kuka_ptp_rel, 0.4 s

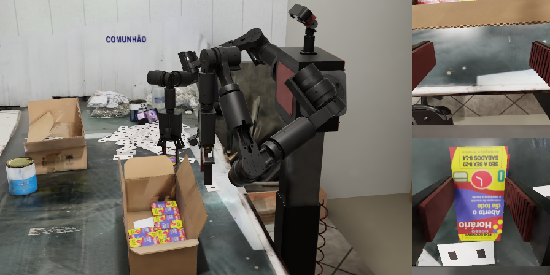R joints -34 63 52 -83 61 101 -8, 464 -164 51, 1 1 -100, 92 -39 1, 49. L joints 36 53 -90 -110 -79 143 -68, 375 474 254, 1 1 -100, 1 -100 -1, 86. Camera 506 1777 862, -10 -93 -34, -99 10 0

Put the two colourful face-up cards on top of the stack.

R: PTP_REL {A1 -0.09, A2 0.17, A3 -0.15, A4 0.21, A5 -0.20, A6 -0.02, A7 -0.01}
R: GRIP(75.2)
